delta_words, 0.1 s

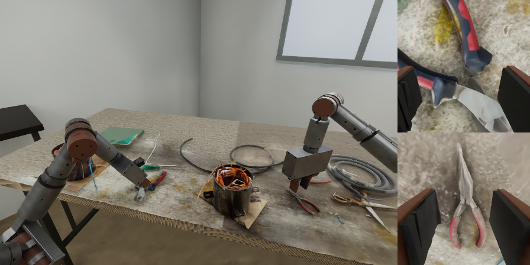R 349 451 504, 0 100 0, 94 0 33, 38. L -201 448 530, 33 87 37, 74 0 -67, 53. Base. Camera 502, 0 44 90, 100 -1 0

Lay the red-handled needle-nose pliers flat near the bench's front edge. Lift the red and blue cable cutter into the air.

R close 1 L left 2 down 1 near 17 ccw 17 open 1 B500500500
